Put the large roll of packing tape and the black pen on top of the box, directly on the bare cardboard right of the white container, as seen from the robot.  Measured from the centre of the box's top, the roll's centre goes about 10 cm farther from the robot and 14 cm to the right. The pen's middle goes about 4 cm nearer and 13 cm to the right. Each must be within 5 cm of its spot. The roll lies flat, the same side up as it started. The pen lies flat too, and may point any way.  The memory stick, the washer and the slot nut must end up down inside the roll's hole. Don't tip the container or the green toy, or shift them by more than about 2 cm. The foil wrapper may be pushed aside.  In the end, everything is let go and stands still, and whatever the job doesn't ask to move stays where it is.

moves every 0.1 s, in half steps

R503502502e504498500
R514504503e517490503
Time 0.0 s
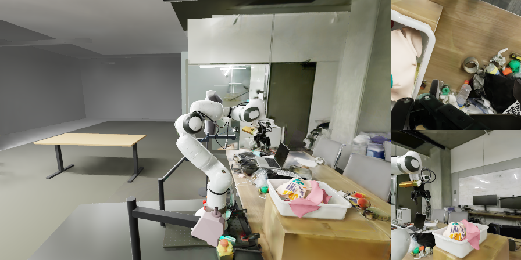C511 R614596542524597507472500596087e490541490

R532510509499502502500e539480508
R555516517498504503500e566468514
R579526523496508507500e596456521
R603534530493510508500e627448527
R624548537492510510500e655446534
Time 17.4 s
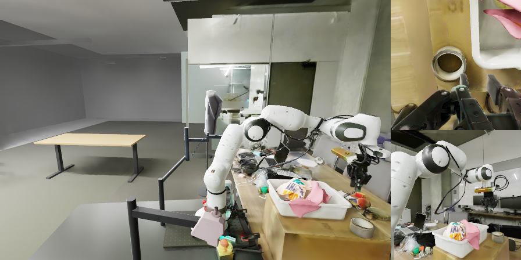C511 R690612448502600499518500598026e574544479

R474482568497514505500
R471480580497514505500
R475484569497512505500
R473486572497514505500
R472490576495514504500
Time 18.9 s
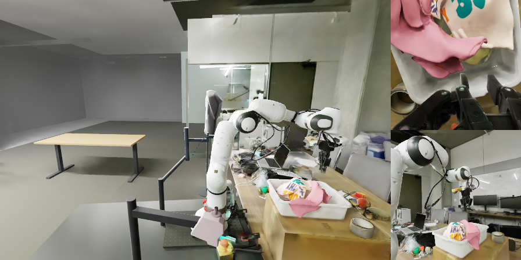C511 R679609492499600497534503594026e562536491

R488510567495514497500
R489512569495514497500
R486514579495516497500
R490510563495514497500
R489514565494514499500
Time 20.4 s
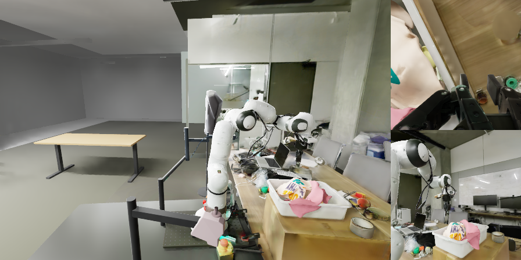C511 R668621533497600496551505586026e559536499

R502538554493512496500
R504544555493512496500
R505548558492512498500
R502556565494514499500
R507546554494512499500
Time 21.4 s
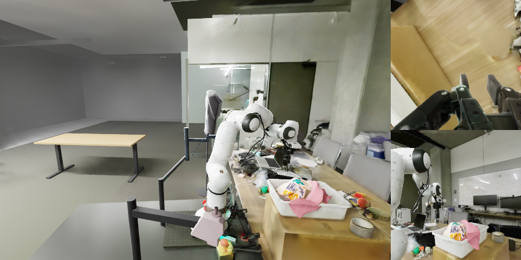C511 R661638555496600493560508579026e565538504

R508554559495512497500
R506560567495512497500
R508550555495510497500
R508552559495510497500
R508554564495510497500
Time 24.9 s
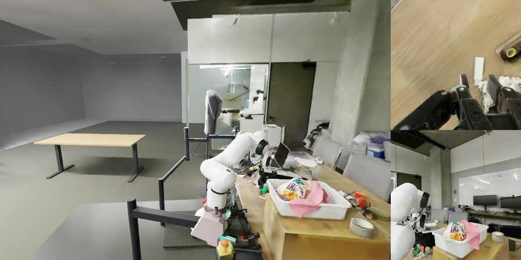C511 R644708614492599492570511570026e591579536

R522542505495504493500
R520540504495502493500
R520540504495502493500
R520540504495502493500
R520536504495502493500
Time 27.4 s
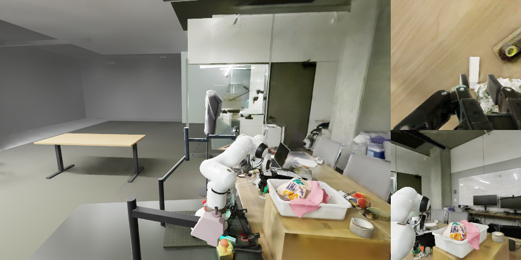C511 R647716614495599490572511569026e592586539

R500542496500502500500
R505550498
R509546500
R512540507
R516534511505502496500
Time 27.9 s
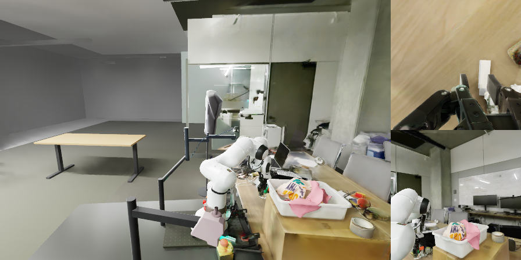C511 R645722611493599488572513568026e593589539

R517526514505502496500
R518524517505502496500
R518524517505502496500
R518524517505502496500
R516524516505502496500
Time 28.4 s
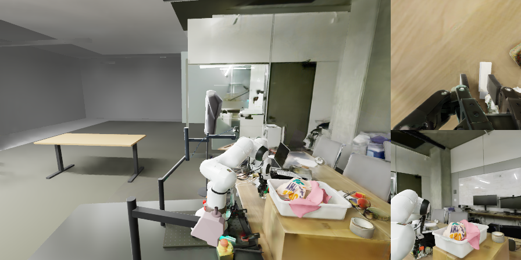C511 R645724611492599488572514568026e593591540

R516522516505502496500
R516520516505500496500
R516520516505500496500
R516520516505500496500
R516518516505500496500
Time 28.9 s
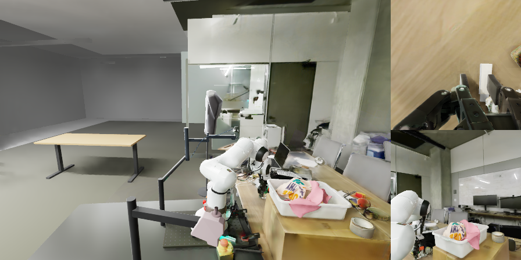C511 R645726611492599488573514567026e594592540

R516516516506500494500
R516514516504500493500
R517514514503500495500
R514512512
R509510509
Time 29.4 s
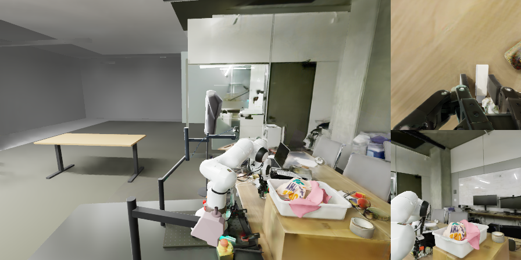C511 R647727613494599490573511568026e593593540

R506508506
R502508501
R501508498
R499508497
R497508496
R497508496
R497508496
R497508496
R497508496
R497508496
R497508496
R497504496
R497500496
R497500496
R497500496
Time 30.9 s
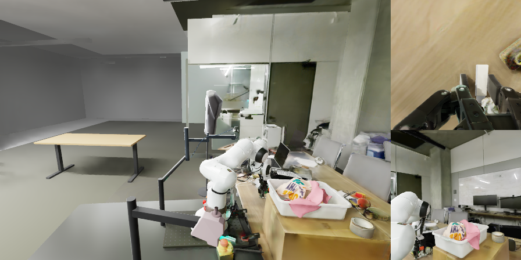C511 R648727614495599490573511568026e593594541

R497500496500500500474
R497500496500500500474
R496500495500500500477
R492500493499500502486
R492502493499500502495
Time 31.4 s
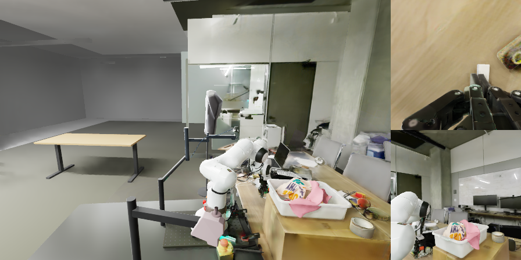C511 R648727614495599491573510568000e593594541

R492502493
R492500493
R492500493
R492500493
R492500493
R492500493
R492500493
R492500493
R492500493
R492500493
R492500493
R492500493
R494496494
R496492495
R497486496499500502530
R498480499499500502530
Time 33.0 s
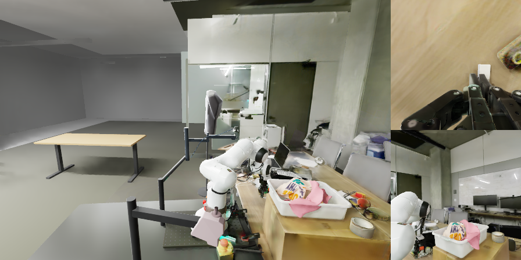C511 R648726614495599491573510568006e593594541

R502476501499500502527
R506472506499500502518
R509474509499500502510
R512474511
R511474513
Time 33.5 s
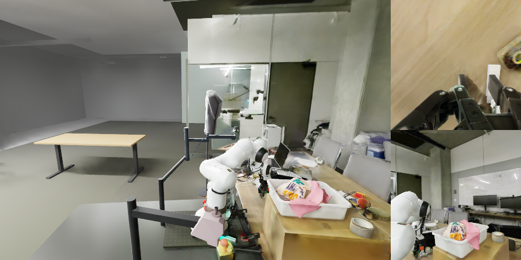C511 R648726614495599490573510568029e593594541

R513474514
R511474513
R511476513
R511476513
R511476513
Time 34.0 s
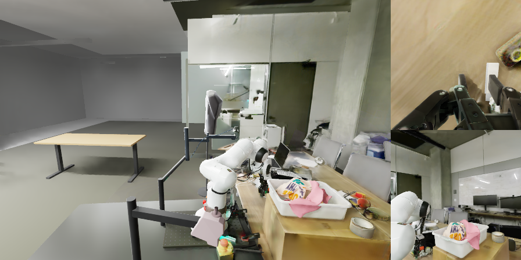C511 R649725614495599490573510567029e593594541

R508480514
R503486511
R498494508
R495500504
R496502500
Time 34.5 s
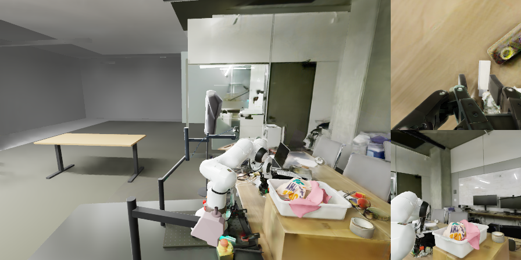C511 R650723616495599490573510567029e593594541

R497504501
hold
hold
hold
hold
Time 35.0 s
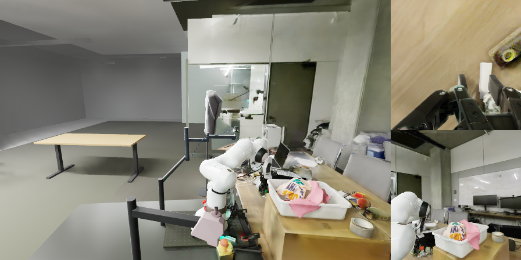C511 R649723616494599490573511568029e593594541

hold
R506498501500500500494
R510498506500498500494
R511498504
R512502507
R511506509
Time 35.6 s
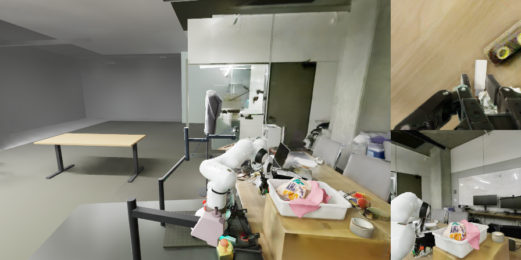C511 R651723616495599490572511568023e593595541

R510508508
R505510507
R502514505
R499510506
R498506503
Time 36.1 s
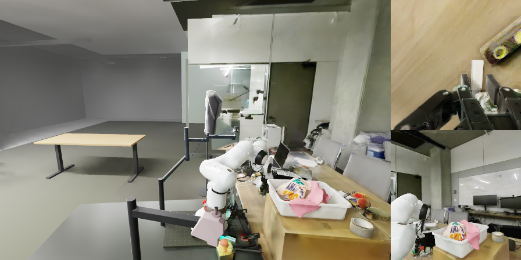C511 R652725617494599490572511568023e594598542

R498502503
hold
hold
hold
hold
hold
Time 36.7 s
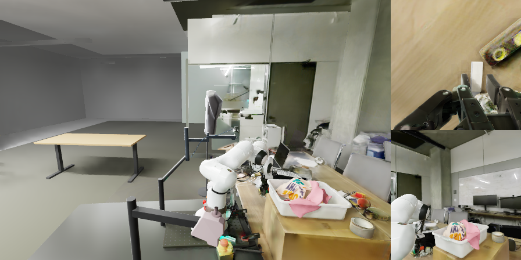C511 R652725617494599490572511569023e594598542

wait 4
R503504499
R503506499500504500500
R503508499
R503510499
R503510499
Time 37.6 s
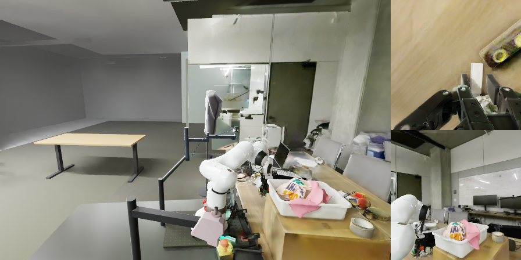C511 R652726617494599490572511568023e594599542

R503510499
R503508499
R503508499
R503508499
R501508498
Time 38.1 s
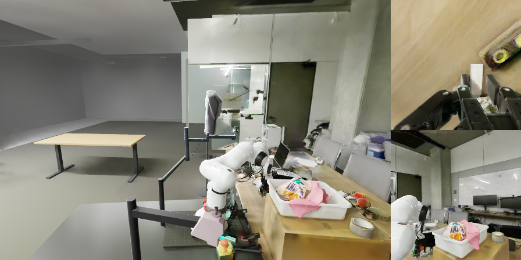C511 R652727617494599490573511568023e594600542

R500508500
R501508498
R500508500
R501508498
R501508498
R500508500
R500508500
R500508500
R501508498
R501508498
R501508498
R501508498
R501508498
R501504498
R501500498
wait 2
R501500498501500498477
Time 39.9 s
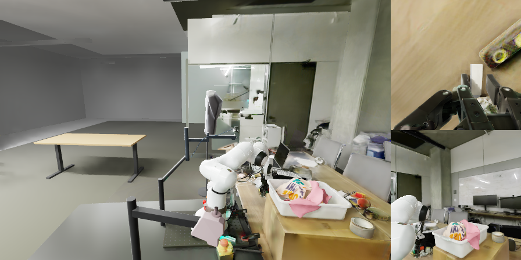C511 R652727617494599490573511567022e594600543

R501500498501500498477
R501500498501500498479
R498500499501500498486
R498500499501500498486
R498500499501500498486
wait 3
R498498499
R497494498
R497490498
R495484497
R495476497
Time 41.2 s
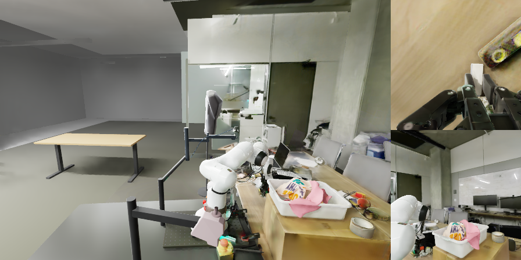C511 R652727618494599491573511567013e593600543

R493464496
R491452495
R492420498
R496392500
R500356488
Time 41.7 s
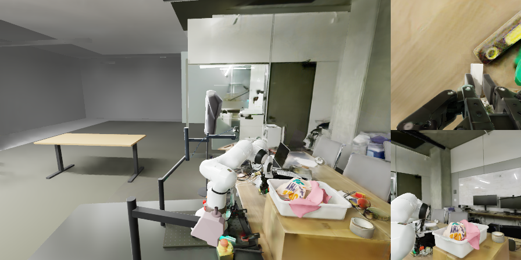C511 R653720619496600492573508567013e593595542

R499332472
R493362467495500504490
R496364438496502507490
R496366417496506507490
R499364394498510508490
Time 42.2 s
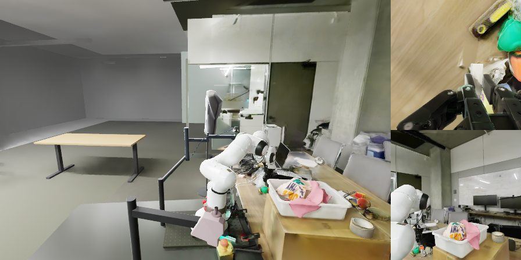C511 R658699614498600491576508564014e591580537

R491390413498506508490
R490386407498508508490
R487384401498508508490
R491374389499510506490
R496366376499512506490
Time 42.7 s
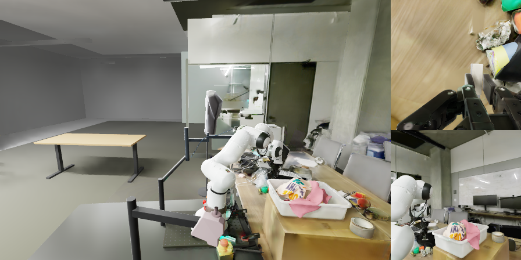C511 R663681598496600491582508556014e588566527

R488394402499508506490
R487396401499508506490
R488396399499510506490
R493386386500514504490
R498374375500516504490
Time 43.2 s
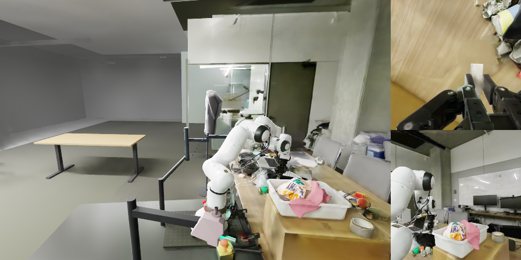C511 R667665580494600492588509546014e583555517

R501370368500518504490
R500368369500518504490
R498372373500518504490
R496374376500518504490
R496376379500518504490
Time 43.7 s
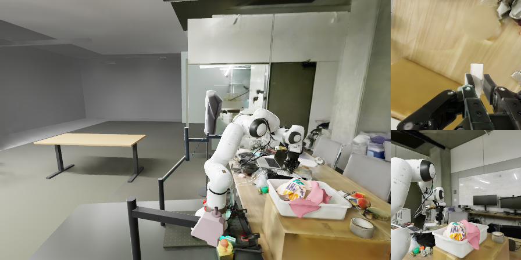C511 R673643556493600493595509531014e575545507

R497378382502518505490
R499378383502518505490
R503378383503518504490
R507378385503518504490
R506396395503514504490
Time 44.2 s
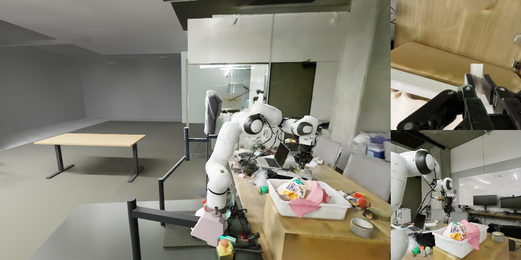C511 R677624533492600494599508515014e570541501

R503412408502512505490
R500428418502510505490
R497446443502506505490
R498456442502504505490
R499460433502504505490
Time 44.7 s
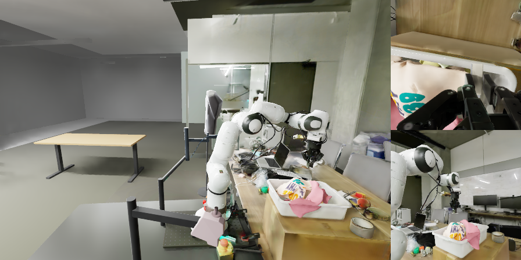C511 R680615518492600495600509505014e569540498

R502460419503506504490
R501464432503504504490
R503470429504504505490
R503474429504504505490
R506478419504504505490
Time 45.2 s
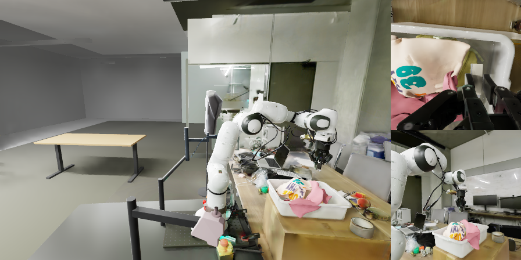C511 R683612503492600495600508497014e569540494

R505482434503502506490
R508486431503502506490
R509488430503504506490
R514490421504504505490
R511490435504502505490
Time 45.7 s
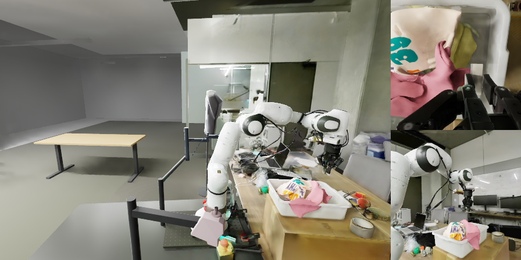C511 R685612488491600495599508491014e572541491

R510492432504502505490
R512494429504502505490
R514494421504502505490
R511494435504500505490
R512498433504498505490
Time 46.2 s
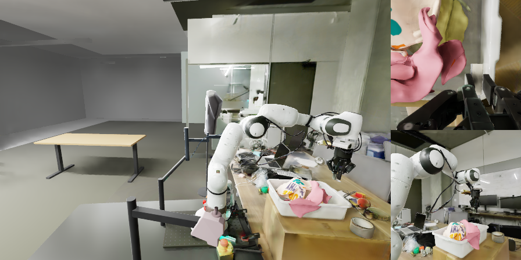C511 R688613473491600496599508486014e576544488

R513502432504496505490
R514504421504496505490
R511502435504496505490
R512508433506496506490
R513512432507494504490
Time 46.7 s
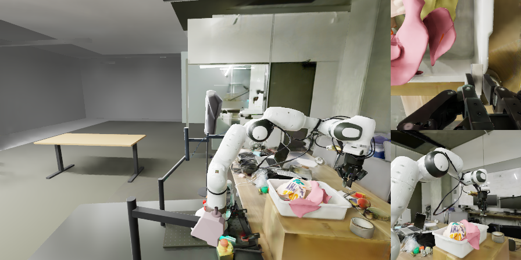C511 R691617459491599496598509484014e580548484

R515516424505494503490
R513512439505494503490
R514520442505494503490
R516530443505494503490
R518540435505494503490
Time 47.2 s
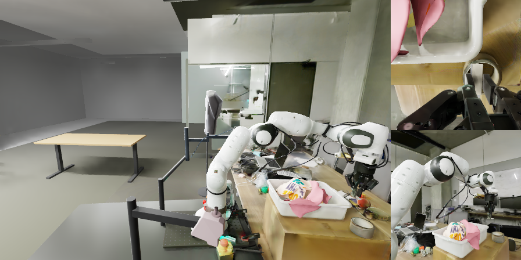C511 R693623446489599496598510484014e585552479

R516532447504494500490
R516544454505494498490
R517550466505494498490
R515552474505494498490
R512548479504494497490
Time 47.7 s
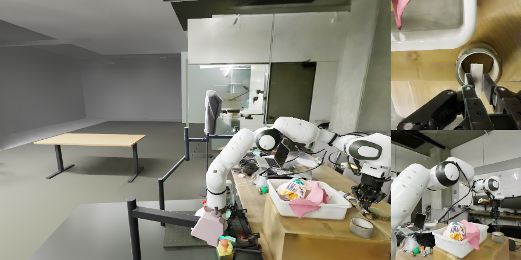C511 R695634438488599496598511484014e589557476

R509534484504494497490
R503526490504494497490
R499520497504494500490
R496516500504494500490
R497514501505494498490
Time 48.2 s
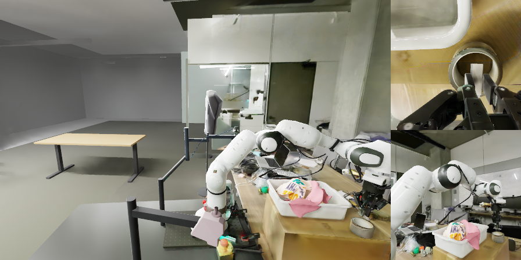C511 R696641436488599496598511484014e591560475

R497514501505494498490
R496512500505494498490
R496512500505494498490
R496510500504494497490
R496504503504494497490
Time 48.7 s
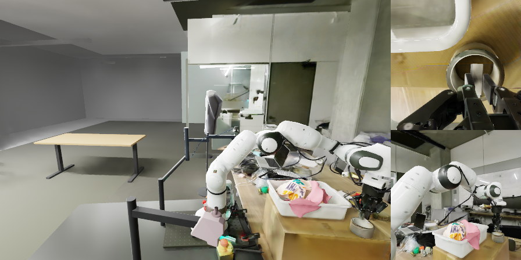C511 R696644436489599496598511484014e592560475

R495500502504494500490
R495494502504494500490
R496492503504494500490
R496492503504494500490
R496492503504494500490
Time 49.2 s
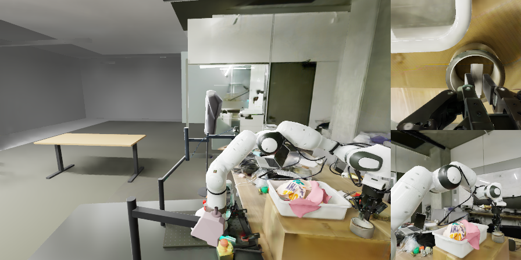C511 R696645436489599496598511485014e592560475

R496492503504494500490
R496492503
R495492504
R495492504
R497492505
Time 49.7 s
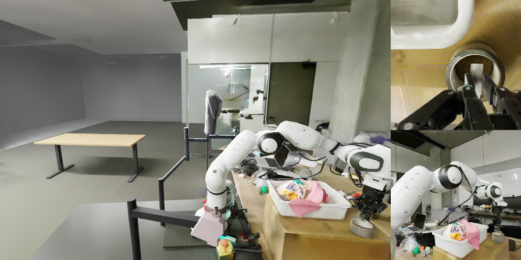C511 R696645436489599498599510488014e591560474

R495492504
R496494503
R497498501
hold
hold
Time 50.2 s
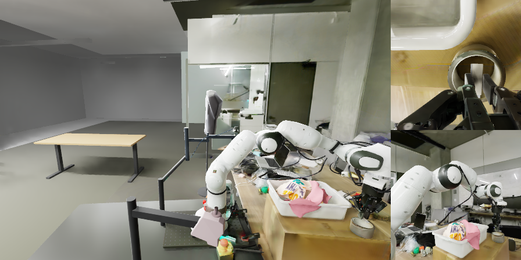C511 R696644437489599498599511488014e591560474

hold
R500514496
R501528494
R501542494
R503552495
R505556496
R509554496
R511548497
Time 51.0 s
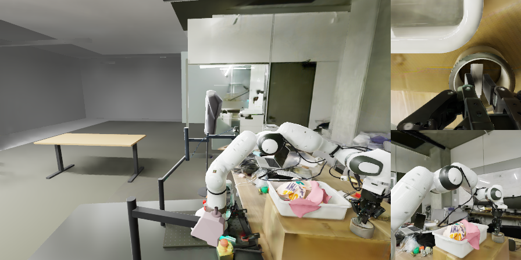C511 R694650436487599499598513487014e592561474

R511540497
R511536497498500495490
R511534497498500495490
R511534497
R511530497
